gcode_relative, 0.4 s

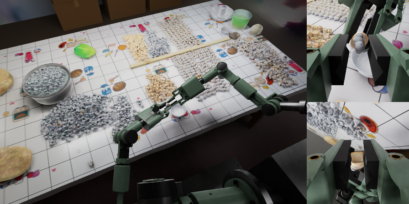R 516 107 108, -4 89 -45, -83 -28 -49, 12. L 503 141 115, 39 -87 -31, -91 -41 1, 20. Camera 3 437 973, 53 -23 -82, -40 -92 0

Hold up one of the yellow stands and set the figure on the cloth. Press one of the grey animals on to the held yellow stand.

T1 G91 G1 X5.6 Y-16.7 Z-8.2 A-0.1 B0.1 C-0.1 S0.0
T2 G91 G1 X-4.7 Y4.3 Z1.7 A-0.1 B0.1 C0.0 S26.3
